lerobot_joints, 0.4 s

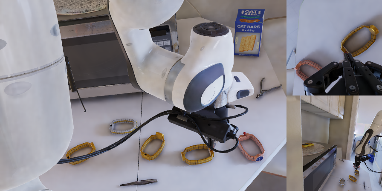R joints -8 21 -12 -144 14 164 -6, 423 -175 37, 0 0 -100, 40 92 0, 5. Camera -101 -184 691, 71 23 -66, 17 -97 -15
{"j1.pos": -7.9, "j2.pos": 21.1, "j3.pos": -12.0, "j4.pos": -143.7, "j5.pos": 13.7, "j6.pos": 164.1, "j7.pos": -6.4, "grip.pos": 6}

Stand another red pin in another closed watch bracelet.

{"j1.pos": -8.1, "j2.pos": 21.3, "j3.pos": -11.9, "j4.pos": -143.6, "j5.pos": 13.8, "j6.pos": 164.3, "j7.pos": -6.5, "grip.pos": 20}
